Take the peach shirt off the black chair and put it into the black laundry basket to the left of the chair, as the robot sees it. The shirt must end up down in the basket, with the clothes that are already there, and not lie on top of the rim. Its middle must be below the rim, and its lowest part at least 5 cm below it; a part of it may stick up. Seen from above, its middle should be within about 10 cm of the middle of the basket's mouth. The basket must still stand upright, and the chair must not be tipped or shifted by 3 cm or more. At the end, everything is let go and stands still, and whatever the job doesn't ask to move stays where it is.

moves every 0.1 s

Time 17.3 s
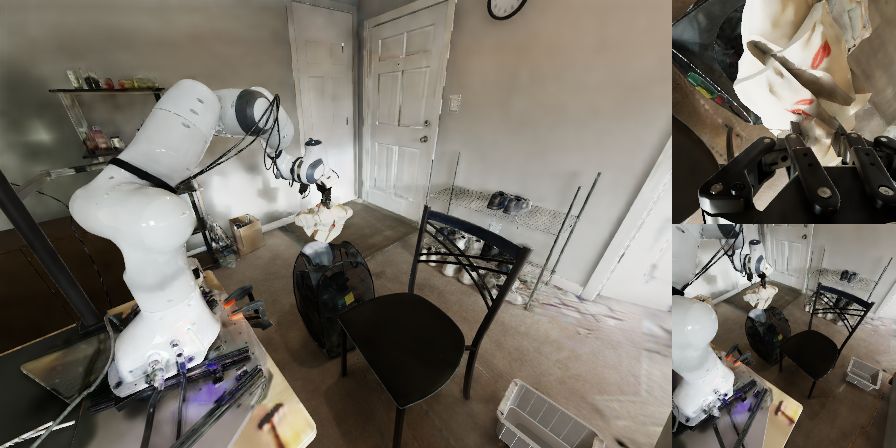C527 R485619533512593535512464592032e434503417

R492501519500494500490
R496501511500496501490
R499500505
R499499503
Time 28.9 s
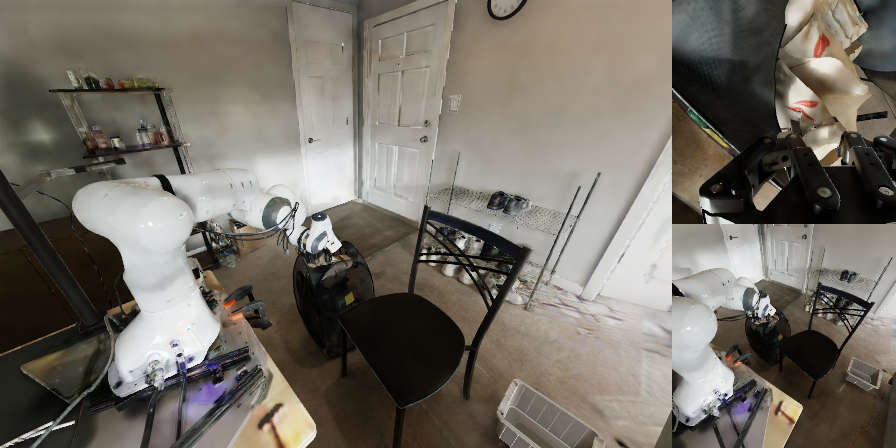C527 R484698526509593535507465593032e437570419

hold
hold
hold
hold
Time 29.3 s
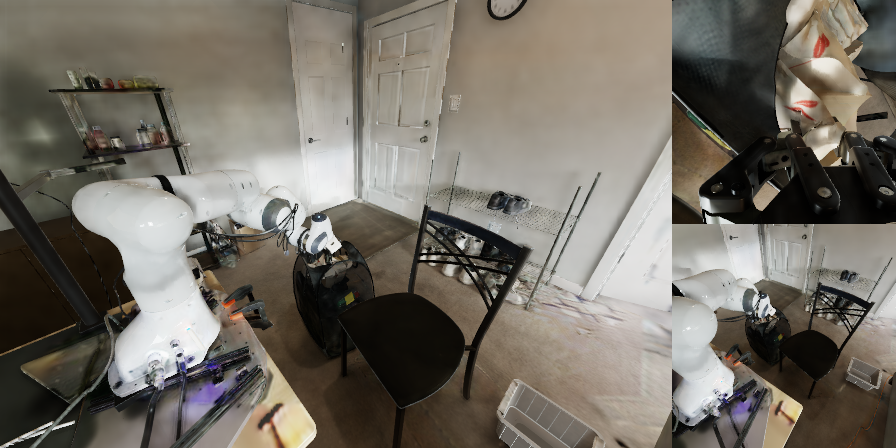C527 R484698526510593535507465593031e437571419

hold
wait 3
R501499499500500501536
R501499499500500501536
R501499499500500500536
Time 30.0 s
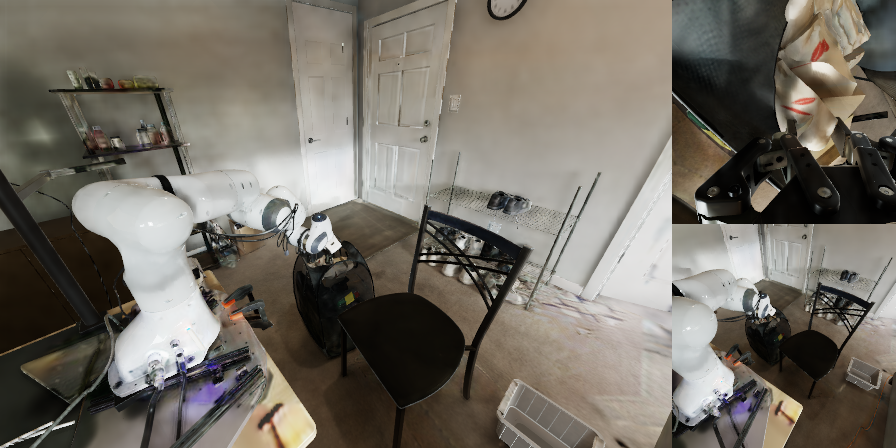C527 R484698526510593535508464593043e437571419

R501499499500500500528
R501499499500500500519
R500499499500500500511
hold
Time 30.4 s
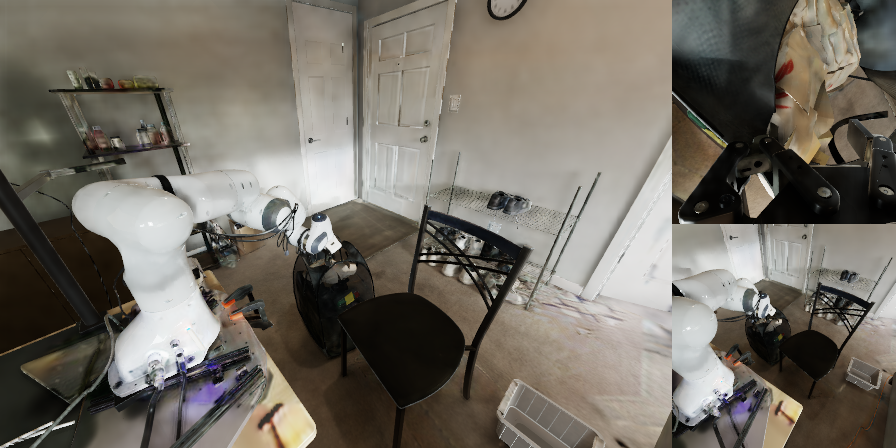C527 R484698526510593535508464593067e437571419

hold
hold
hold
hold
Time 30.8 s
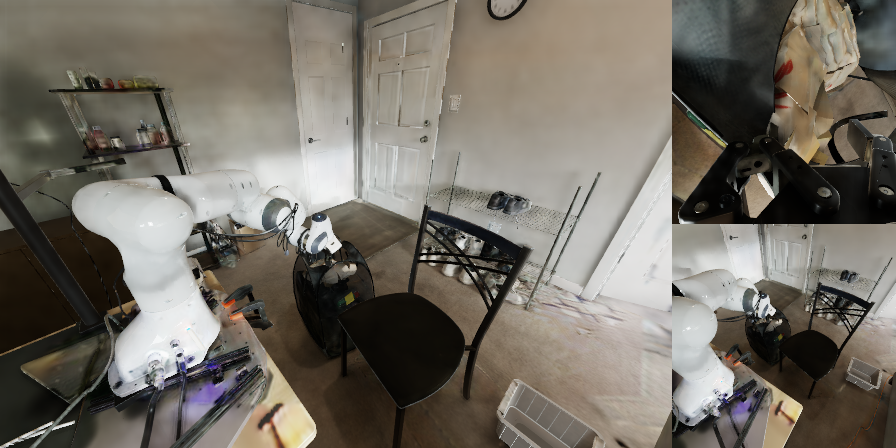C527 R485698526510593535508464593067e437571419

hold
hold
hold
R500491498
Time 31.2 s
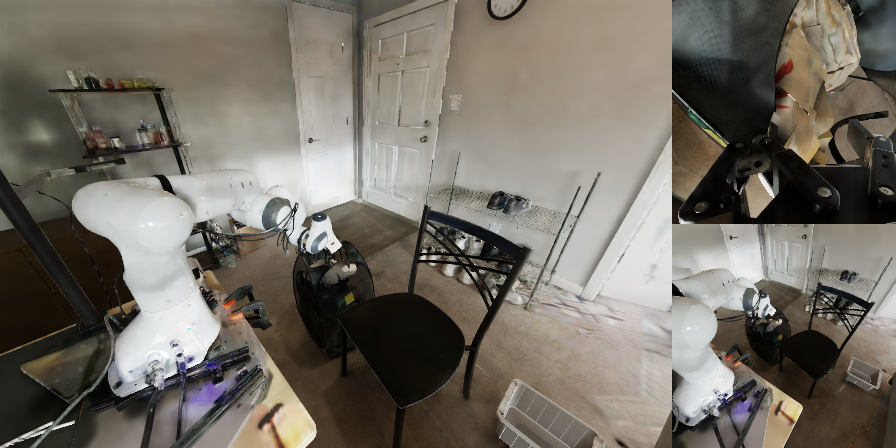C527 R484698525509593535508465593067e437570419

R500482496
R498466493
R497452489
R494437485
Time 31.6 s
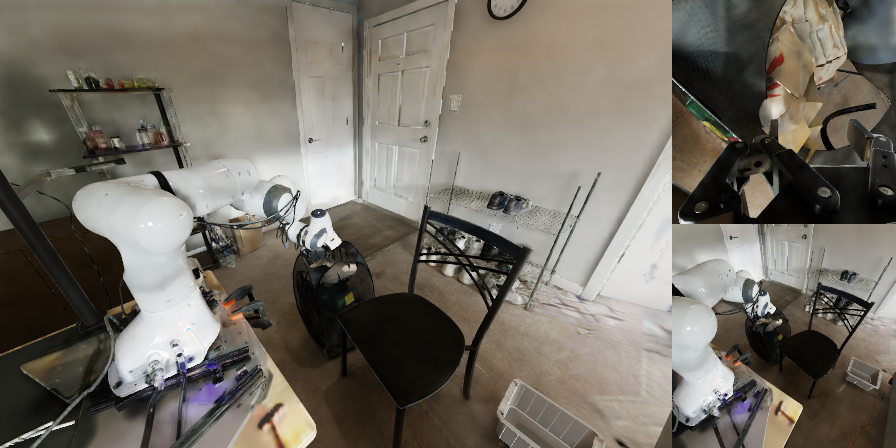C527 R486689525511592536508463592067e439558422

R492427480498498502500
R489421476497498502514
R486419474497498502514
R484429475498498502518
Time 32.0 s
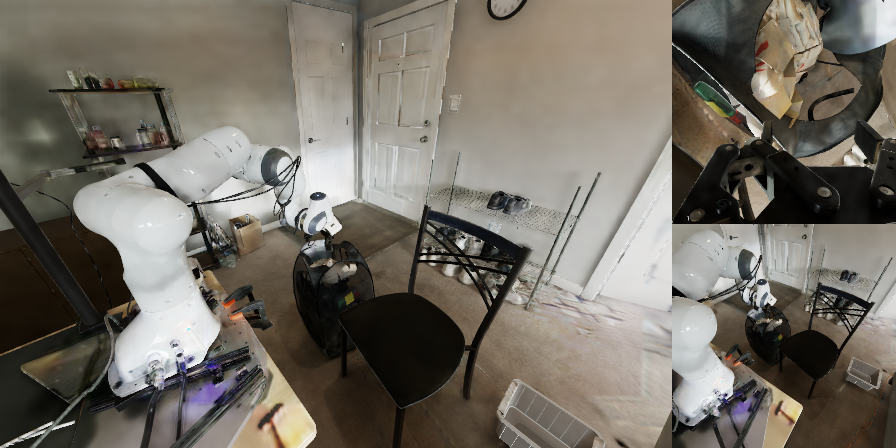C527 R487671522511593536508463593079e441537423

R483439477498498502509
R484462483499498502506
R487480489
R489493495
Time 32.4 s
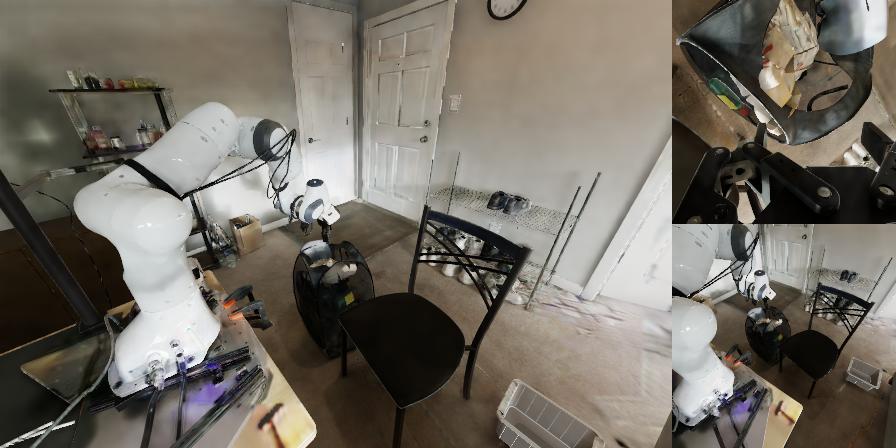C527 R484656516510594533508466594088e440519421

R491500501
R493501505
R494500508
R496499509
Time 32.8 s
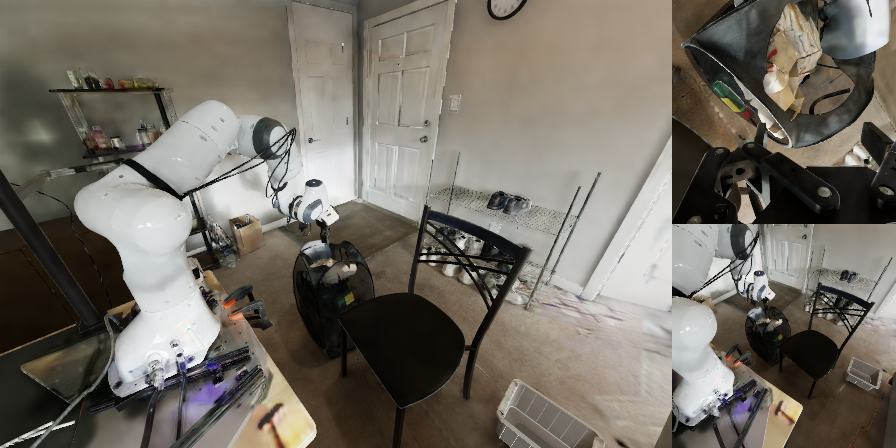C527 R482656515509594533507466594088e441518420

R499499507
R501500505
R502501504
R502501504
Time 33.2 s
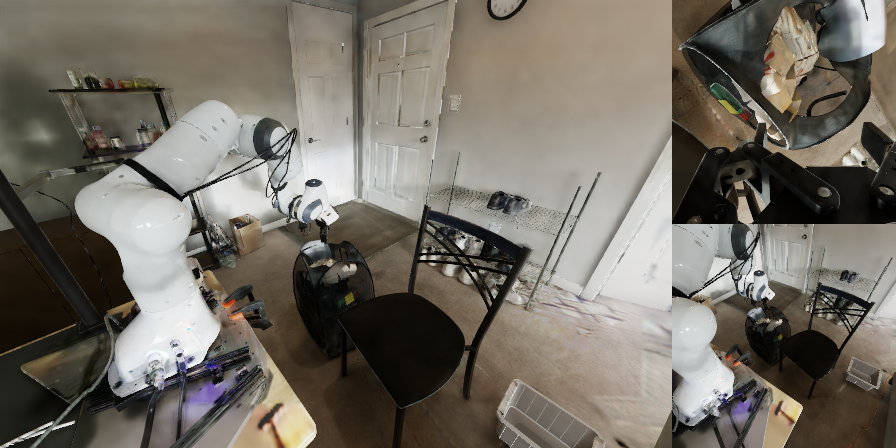C527 R482655516509593534507465593088e441518420

R502501504
R501501503
R501502502
R500503501
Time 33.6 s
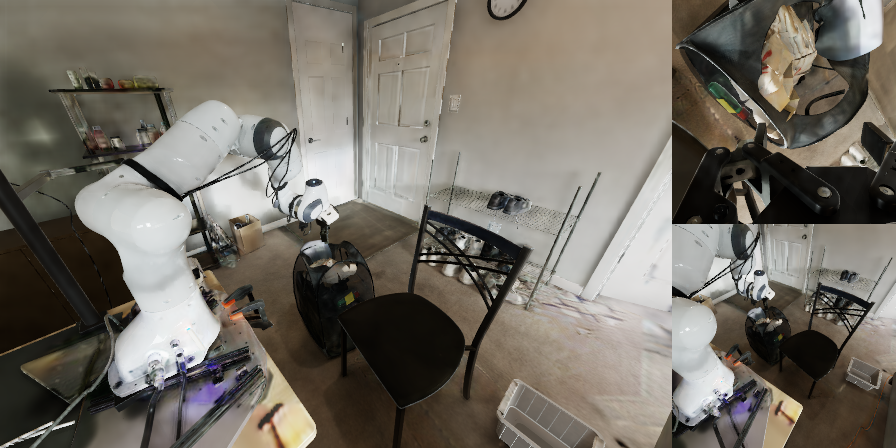C527 R482655517509593535507465593088e441518420

R500503501
R500503501
R500502501
hold
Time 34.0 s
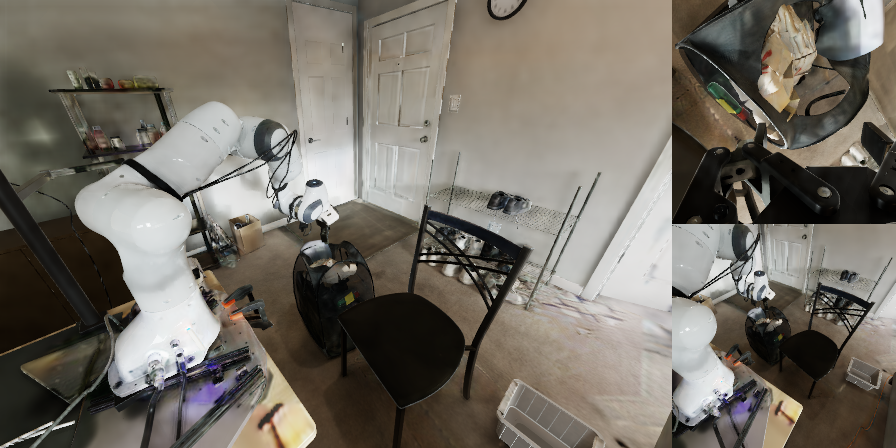C527 R483656517509593535507464593088e441519420

hold
hold
hold
hold
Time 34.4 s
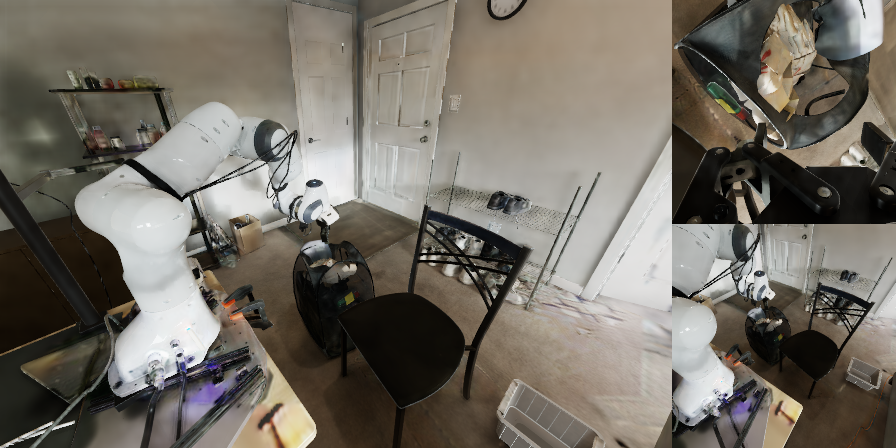C527 R483656517509593535507464593088e441519420

hold
hold
hold
hold
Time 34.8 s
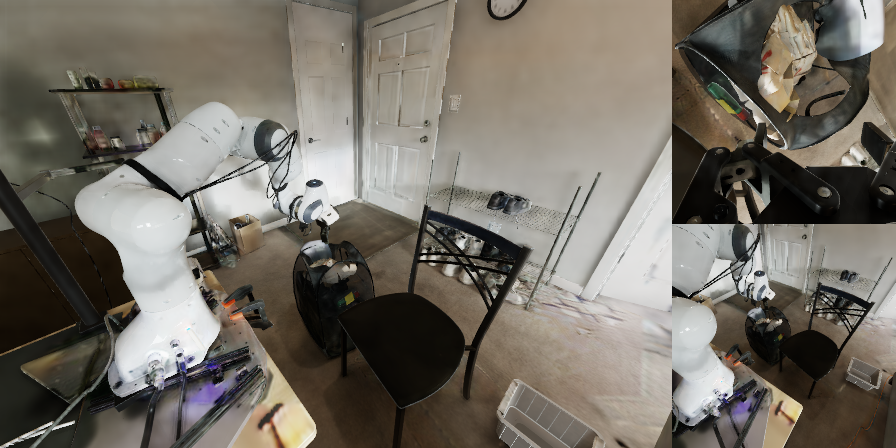C527 R483656517509593535507465593088e441519420

hold
hold
hold
hold
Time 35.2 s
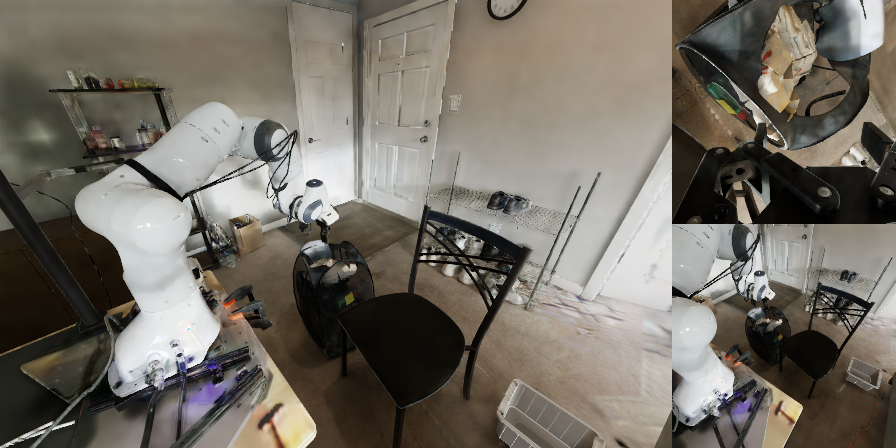C527 R483656517509593535507465593088e441519420

done
